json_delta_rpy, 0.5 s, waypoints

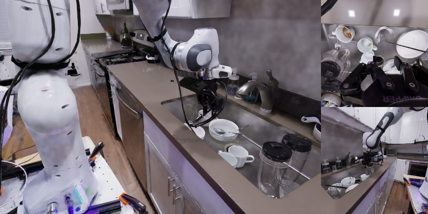R 560 -56 76, 11 -9 -99, 14 99 -7, 51. Camera -16 -494 471, 52 72 -46, 81 -59 -2

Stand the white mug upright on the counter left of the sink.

{"arm": {"position": {"x": 48.3, "y": -20.2, "z": -60.7}, "rotation": {"roll": -2.0, "pitch": -3.2, "yaw": -2.7}, "grip": 0.52}}
